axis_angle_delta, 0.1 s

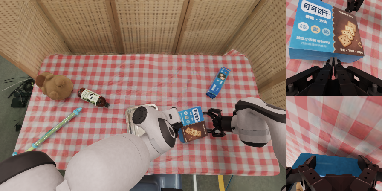R 462 -359 44, 19 62 -76, -86 -27 -43, 85. L 410 -200 74, 3 -57 -82, -93 -31 18, 2. Camera 267 -36 884, 36 2 -93, 8 -100 0

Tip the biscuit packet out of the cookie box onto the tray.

right position: -1.1 3.7 -1.3; rotation: -0.06 0.94 0.32 14.5; gripper: 8.5
left position: 1.9 -2.6 0.4; rotation: -0.66 0.73 -0.15 5.8; gripper: 0.0
